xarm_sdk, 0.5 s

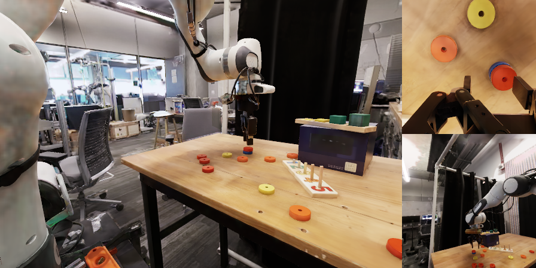R 654 132 54, 0 0 -100, 64 76 0, 51. Camera 65 -305 231, 63 75 -20, 76 -65 -3
arm.set_servo_cartesian([654.2, 132.1, 53.7, -179.8, 0.0, 139.9])
arm.set_gripper_position(521)

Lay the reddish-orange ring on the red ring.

arm.set_servo_cartesian([600.4, 109.7, 45.1, -179.6, 0.2, 140.4])
arm.set_gripper_position(524)
